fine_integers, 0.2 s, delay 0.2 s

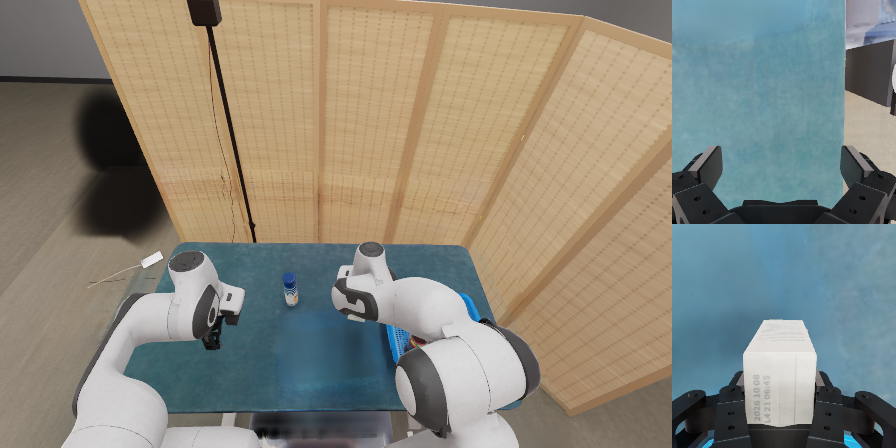R 471 -115 160, 1 1 -100, 99 -17 1, 37. L 297 292 298, 0 0 -100, -100 0 0, 85. Camera -85 -13 1155, 69 0 -72, 3 -100 3
47119,-11459,16013,24021,20223,269,3710,29680,29242,29783,22145,-22225,-23,8491

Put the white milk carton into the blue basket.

47045,-11485,16495,24099,20289,-86,22,29689,29251,29784,22147,-22218,-34,8495
